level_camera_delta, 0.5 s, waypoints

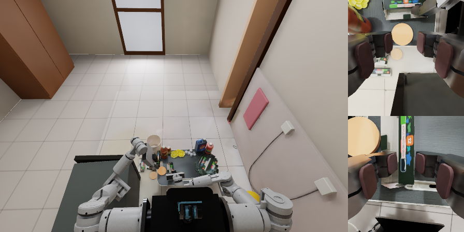R 17 1517 547, -6 91 41, 99 2 11, 39. L -133 1352 573, 28 96 2, 6 1 -100, 57. Camera 1549, 1 76 65, 100 -2 0

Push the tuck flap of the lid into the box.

R501500500500495501499 L501501497499500500499
